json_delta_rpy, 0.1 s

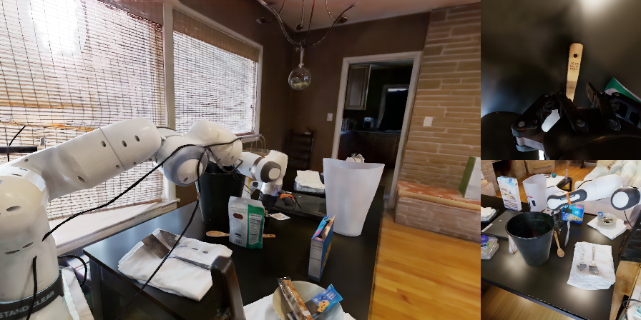R 737 -14 38, -17 11 -98, -66 -75 3, 45. Camera 6 -610 534, 69 69 -20, 71 -70 3

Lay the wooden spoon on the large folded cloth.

{"arm": {"position": {"x": -0.3, "y": 0.1, "z": 0.4}, "rotation": {"roll": 0.2, "pitch": 0.0, "yaw": -0.1}}}
